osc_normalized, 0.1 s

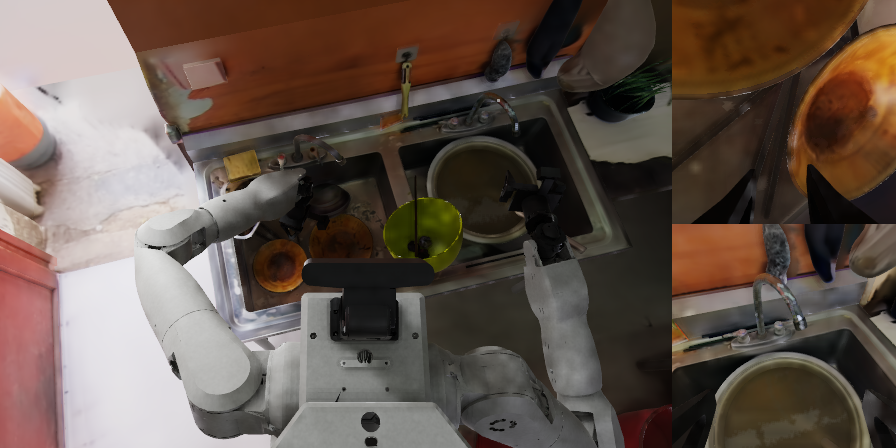R 498 -429 465, 93 -7 -37, -8 -100 -1, 89. L 477 167 90, -38 13 -91, -86 30 41, 31. Camera -10 51 1558, 33 -1 -94, 0 -100 1

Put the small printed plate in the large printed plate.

[0.000, 0.000, 0.000, 0.000, 0.000, 0.000, -0.98, -0.011, 0.009, -0.020, 0.005, 0.013, -0.019, 0.29]
